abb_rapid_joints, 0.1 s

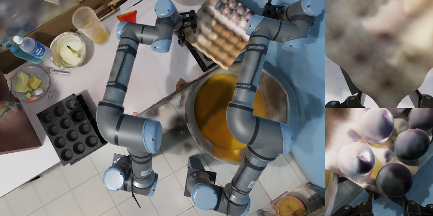R joints -96 -145 -33 -84 106 -96, 866 -375 191, 18 25 -95, 98 -1 18, 43. L joints -91 -128 -62 -74 75 71, 765 -3 181, 8 -26 -96, -96 -29 0, 71. Camera 315 -57 1256, 6 10 -99, 17 -98 -8
T_ROB_R: MoveAbsJ [-96.4,-145.0,-32.6,-83.8,105.8,-96.1], vmax, fine, tool0;
T_ROB_R: g_MoveTo 43.4;
T_ROB_L: MoveAbsJ [-91.5,-128.2,-62.3,-74.4,75.4,70.6], vmax, fine, tool0;
T_ROB_L: g_MoveTo 71.3;

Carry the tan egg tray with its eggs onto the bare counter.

T_ROB_R: MoveAbsJ [-96.2,-145.4,-31.5,-84.6,106.3,-96.3], vmax, fine, tool0;
T_ROB_R: g_MoveTo 32.0;
T_ROB_L: MoveAbsJ [-91.7,-128.2,-62.2,-74.4,75.3,70.5], vmax, fine, tool0;
T_ROB_L: g_MoveTo 59.8;
